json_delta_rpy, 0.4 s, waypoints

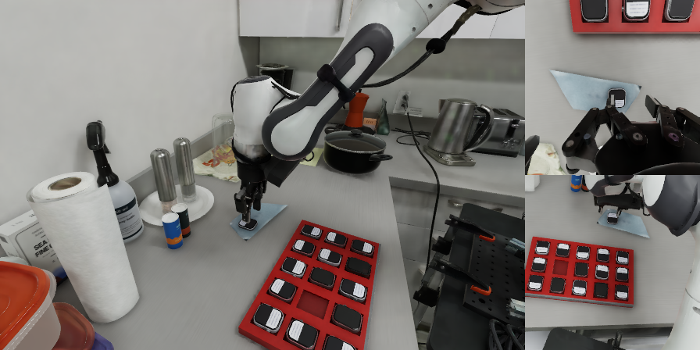R 621 241 69, 2 0 -100, -24 97 -1, 55. Camera 248 645 483, 56 -67 -48, -76 -65 2

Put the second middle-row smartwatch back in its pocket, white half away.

{"arm": {"position": {"x": 28.3, "y": -15.5, "z": -31.3}, "rotation": {"roll": -0.1, "pitch": 1.2, "yaw": -0.2}}}
